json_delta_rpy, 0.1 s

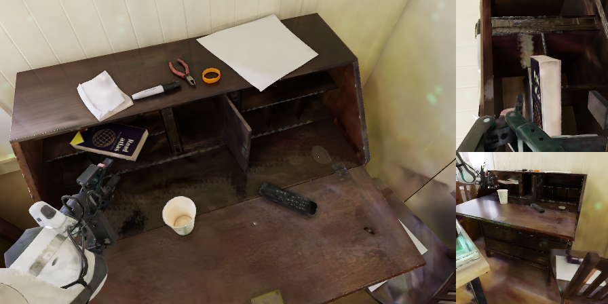R 549 443 148, 97 -19 -13, -13 1 -99, 71. Camera 197 69 837, 55 9 -83, 15 -99 0

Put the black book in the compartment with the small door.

{"arm": {"position": {"x": -0.2, "y": 0.2, "z": 0.3}}}
